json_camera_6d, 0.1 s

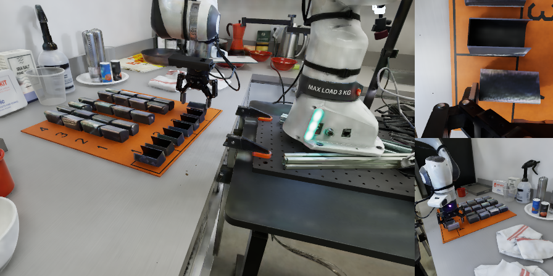R -43 -111 834, -10 90 42, -92 -24 30, 88. Camera 350, 5 -87 -50
{"arm": {"position": [-0.043, -0.111, 0.834], "rotation": [-0.372, 0.358, -0.856, -0.923, -0.242, 0.299], "gripper": 0.088}}

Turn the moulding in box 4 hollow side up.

{"arm": {"position": [-0.024, -0.111, 0.830], "rotation": [-0.379, 0.442, -0.813, -0.924, -0.231, 0.306], "gripper": 0.088}}
